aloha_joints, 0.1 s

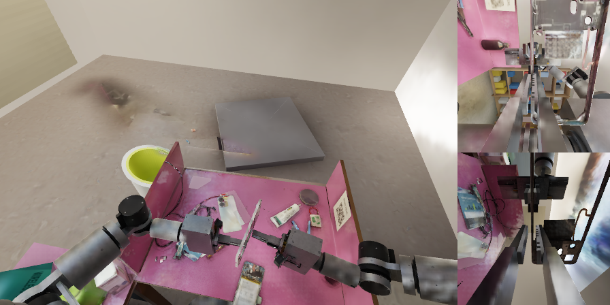R joints 122 -63 1 81 -137 -29 -95, 324 -68 260, 41 91 -1, 1 1 100, 10. L joints -98 -101 124 -71 -89 65 6, 301 -28 259, -18 -98 1, 1 0 100, 3. Torso joints 31. Base. Camera 80 1 847, 68 1 -73, 0 -100 -1
[-1.719, -1.760, 2.165, -1.233, -1.555, 1.134, 0.110, 0.04, 2.125, -1.096, 0.010, 1.420, -2.382, -0.510, -1.656, 0.13, 0.031, 0.000, 0.000, 0.000]

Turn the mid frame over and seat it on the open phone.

[-1.719, -1.760, 2.165, -1.233, -1.555, 1.134, 0.110, 0.00, 2.127, -1.102, 0.010, 1.414, -2.382, -0.508, -1.656, 0.13, 0.031, 0.000, 0.000, 0.000]
